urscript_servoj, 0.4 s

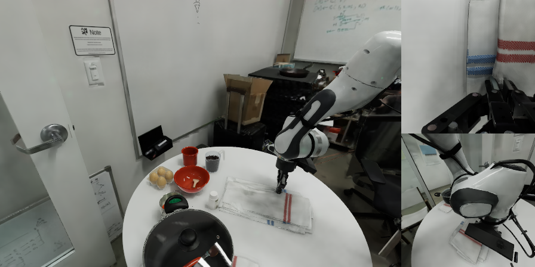R joints -19 70 -2 -91 20 156 -57, 558 -201 19, -3 14 -99, -31 94 14, 10. Camera 449 519 631, 53 -71 -46, -80 -60 1
servoj([-0.3384, 1.2150, -0.0270, -1.5919, 0.3497, 2.7159, -0.9878])
rq_move(228)

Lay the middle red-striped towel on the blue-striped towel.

servoj([-0.3368, 1.2279, -0.0453, -1.5569, 0.3245, 2.6754, -0.9932])
rq_move(255)
